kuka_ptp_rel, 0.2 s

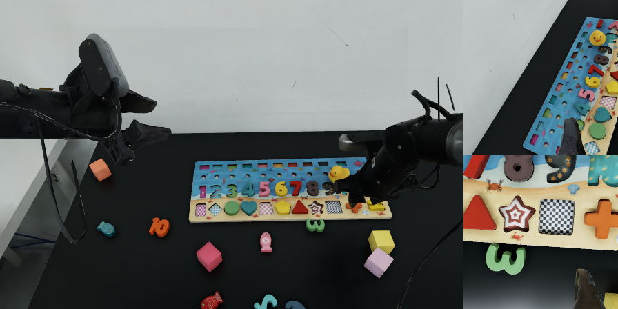R joints 15 114 -70 -4 37 14, 402 -203 90, 21 1 -98, 4 -100 0, 35. L joints 4 89 -70 -61 54 102, 395 159 327, 48 -69 -55, -88 -41 -25, 49. Camera 26 40 642, 68 2 -73, -3 -100 -5

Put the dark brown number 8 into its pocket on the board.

R: PTP_REL {A1 0.00, A2 0.05, A3 -0.20, A4 -0.03, A5 0.17, A6 0.18}
R: GRIP(34.7)
L: GRIP(49.2)
